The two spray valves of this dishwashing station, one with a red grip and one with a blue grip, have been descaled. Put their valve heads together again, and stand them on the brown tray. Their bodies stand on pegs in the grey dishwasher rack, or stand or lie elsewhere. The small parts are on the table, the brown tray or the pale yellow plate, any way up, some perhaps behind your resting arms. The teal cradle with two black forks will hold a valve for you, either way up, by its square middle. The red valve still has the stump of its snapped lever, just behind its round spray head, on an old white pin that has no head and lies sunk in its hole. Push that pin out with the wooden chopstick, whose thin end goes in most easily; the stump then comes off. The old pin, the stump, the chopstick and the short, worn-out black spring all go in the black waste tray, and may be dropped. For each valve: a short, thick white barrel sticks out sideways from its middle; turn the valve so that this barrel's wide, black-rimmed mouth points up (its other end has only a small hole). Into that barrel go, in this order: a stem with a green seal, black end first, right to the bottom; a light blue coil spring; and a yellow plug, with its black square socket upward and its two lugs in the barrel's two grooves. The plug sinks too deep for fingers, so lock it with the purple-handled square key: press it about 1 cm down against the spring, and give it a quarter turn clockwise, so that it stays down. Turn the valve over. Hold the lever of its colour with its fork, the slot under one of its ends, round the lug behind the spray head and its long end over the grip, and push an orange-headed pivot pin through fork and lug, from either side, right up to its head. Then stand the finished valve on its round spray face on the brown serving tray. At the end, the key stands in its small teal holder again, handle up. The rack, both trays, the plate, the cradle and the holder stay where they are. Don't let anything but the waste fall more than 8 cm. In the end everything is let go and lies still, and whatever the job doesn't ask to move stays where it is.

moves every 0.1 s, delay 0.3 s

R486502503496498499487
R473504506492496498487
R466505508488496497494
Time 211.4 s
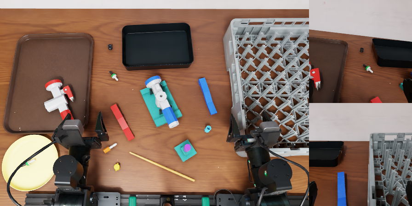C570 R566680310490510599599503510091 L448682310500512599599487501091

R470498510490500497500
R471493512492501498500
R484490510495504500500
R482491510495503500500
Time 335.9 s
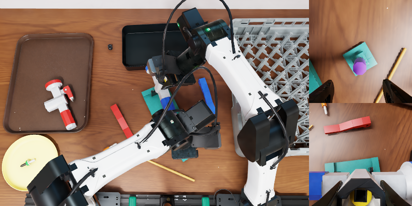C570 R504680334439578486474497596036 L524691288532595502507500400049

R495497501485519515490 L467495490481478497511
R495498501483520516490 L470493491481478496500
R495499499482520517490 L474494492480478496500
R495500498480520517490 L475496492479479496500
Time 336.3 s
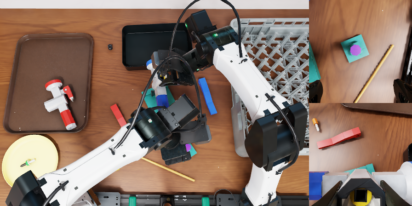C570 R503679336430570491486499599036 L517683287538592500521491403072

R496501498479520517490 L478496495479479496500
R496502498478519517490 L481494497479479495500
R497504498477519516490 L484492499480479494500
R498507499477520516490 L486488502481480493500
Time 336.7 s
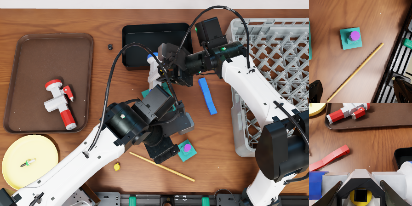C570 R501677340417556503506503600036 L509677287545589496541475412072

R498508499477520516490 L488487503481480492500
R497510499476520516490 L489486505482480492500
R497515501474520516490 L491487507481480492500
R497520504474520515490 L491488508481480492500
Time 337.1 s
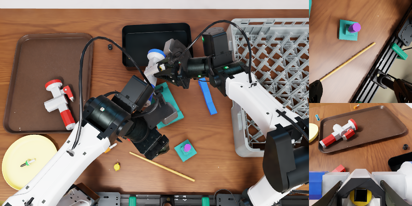C570 R500676342409539516522514597036 L502673288552585491556458429072

R498525506474521515490 L492489511481479492500
R497528508475522514490 L493491512480479492500
R497531510474523514490 L493491514480479491500
R498535513474524514490 L493491515480479491500
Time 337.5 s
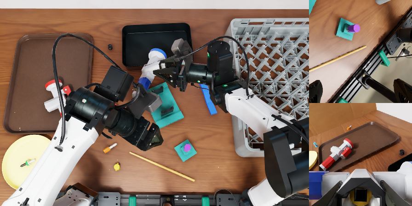C570 R499674344407521529535532588036 L497668291561579490567442453072

R500535515476525515490 L492491517480479491500
R502533516477525516490 L491490519480479491500
R503530517478525516490 L490492523480479491500
R503528518480526517490 L490494525480480491500
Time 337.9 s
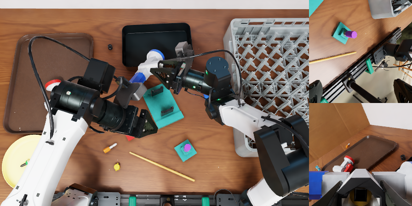C570 R498674344409510540540546579036 L494664295568573492569432475072

R504533519480526517490 L488495527479480490500
R506539519480527517490 L487496528479480490500
R509539516482522511490 L485497531480480490500
R510533513486516506490 L485497532480480490500
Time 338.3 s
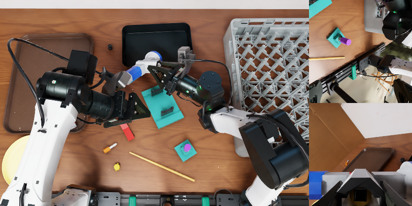C570 R496675346416500555543562565036 L490661302575566497566425502072

R510524510491512503490 L483499534480480490500
R508520507494509502490 L482499535480479490500
R506520505495507501490 L480501536480479490500
R505521504495506500490 L479503537480479489500
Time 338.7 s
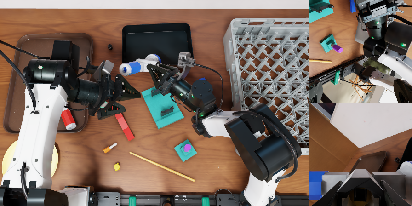C570 R496680349425499566544574551036 L484659312581559503556422527072

R504520502495505499490 L480506541480481488500
R503512501497504500490 L482509544481483487500
R502503501 L487510537483487488500
L490514536484489487500
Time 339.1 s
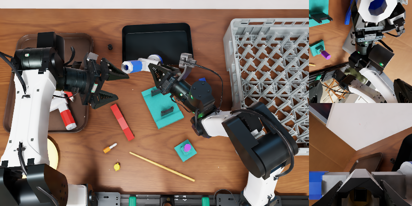C570 R497683351428500570546576547036 L477658323584554512542424550072

L491517538484490486500
L490521541484491485500
L495528537483493486500
L501533534484496486500
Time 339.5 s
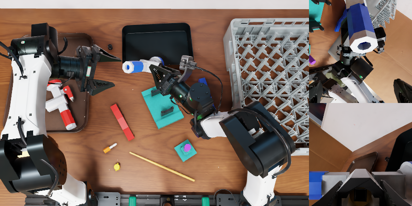C570 R498685351431501572547577544036 L473661336587546516525429566072

L505535530485498487500
L506531523487499488500
L508528515490501491500
L512524510493503493500
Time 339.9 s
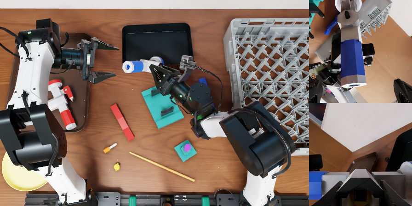C570 R498685351431501572547577544036 L471669346591539516515435575072

L513524507494504494500
L512524505495503495500
L509522503496503495500
L507517502496502496500
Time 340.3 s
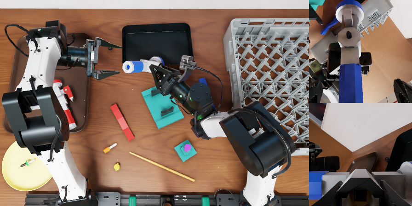C570 R498685351431501572547577544036 L474676352594533511512441580072

L507515501498501497500
L509513499497501498500
L511513497496501498500
L512513494494501498500
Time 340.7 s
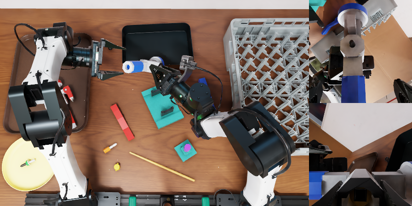C570 R498685351431501572547577544036 L475679353594532509512442580072

L512514492493500499500
L509512492492500499500
L506508491492500499500
L503506492494500499500
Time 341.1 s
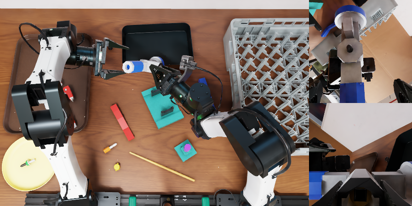C570 R498685351431501572547577544036 L478681354594532509514439578072

L502506493495499499500
L502506493495499499500
L502506492495500499500
L502504495497500499500
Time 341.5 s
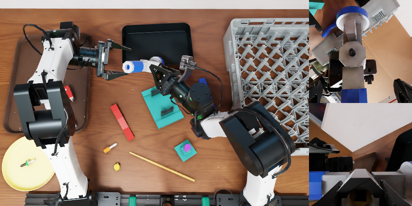C570 R498685351431501572547577544036 L479682353594532508514441580072

L502503497
L501503498
hold
hold
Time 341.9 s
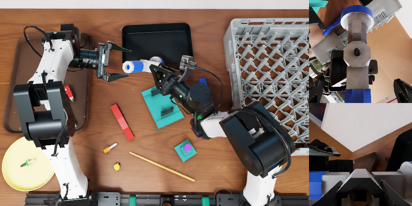C570 R498685351431501572547577544036 L479683352594532507513444582072

hold
L504500501
L507501501
L509502500499500499500
L510501499
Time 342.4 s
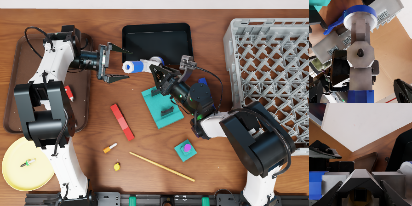C570 R498685351431501572547577544036 L480684352594532507513444582072

L509501500
L509501499
L509501499
L509501499
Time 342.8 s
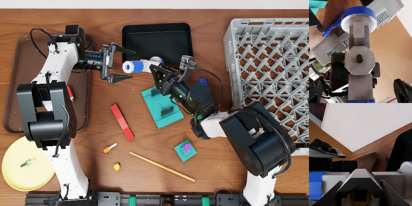C570 R498685351431501572547577544036 L482685352595531507513442581072

L509501500497500499500
L509501500
L509502500
L509503500
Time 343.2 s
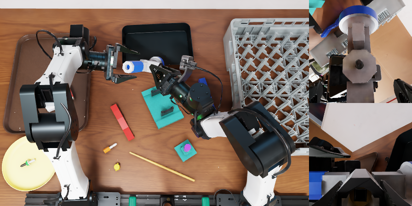C570 R498685351431501572547577544036 L486685352595531507513443581072

L509502500
L509502500
L506501499
L506501499
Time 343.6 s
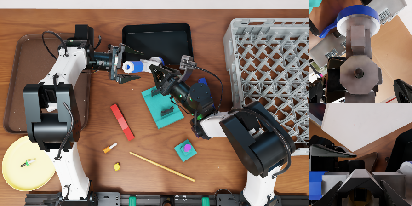C570 R498685351431501572547577544036 L489686353595531506513442581072

L506502500
L505501500
L506502500
L506503501499500500500
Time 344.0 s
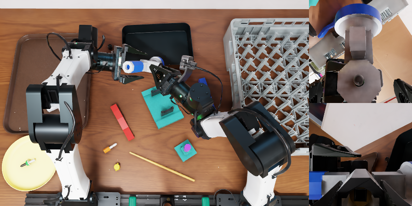C570 R498685351431501572547577544036 L491687353595530506513443581072

L505502501
L503502500
L500502500
L500502500
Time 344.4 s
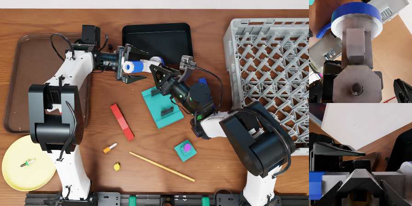C570 R498685351431501572547577544036 L494687353595530506513443581072

hold
L499502500
hold
hold
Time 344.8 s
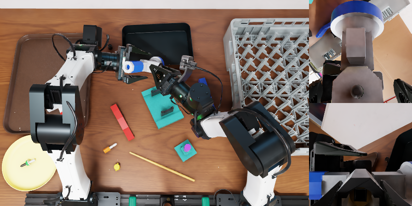C570 R498685351431501572547577544036 L494687353595530506513443582072

L498502502500499502500
L496503502
L496503502
L497502502
L497502502
L497502502
L497502502
L498502502
L499502502
L499501502
L499500502
L499499502
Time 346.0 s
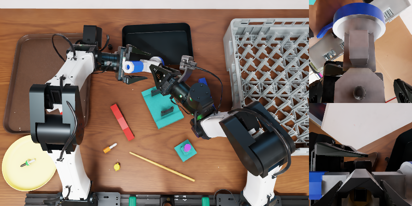C570 R498685351431501572547577544036 L494688353595530506513444582072

L499499502
L500499503
L500499503
L500499502
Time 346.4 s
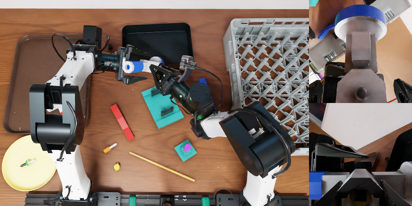C570 R498685351431501572547577544036 L494688352595531506513444582072

hold
hold
hold
L499501500500499500460
